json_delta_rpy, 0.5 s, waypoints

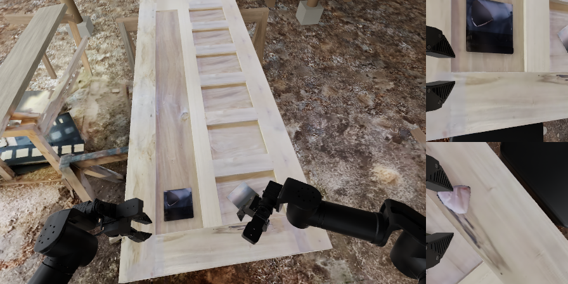R 415 -98 37, -5 7 -100, 64 77 3, 62. L 433 283 95, 1 -38 -93, -100 0 -1, 36. Camera 217 75 943, 54 -7 -84, -14 -99 0

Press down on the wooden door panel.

{"right": {"position": {"x": -15.9, "y": 4.1, "z": -1.9}, "rotation": {"roll": -2.7, "pitch": -1.7, "yaw": 2.5}}, "left": {"position": {"x": -10.2, "y": 18.1, "z": 10.3}, "rotation": {"roll": -0.1, "pitch": 0.0, "yaw": -0.1}, "grip": 0.34}}
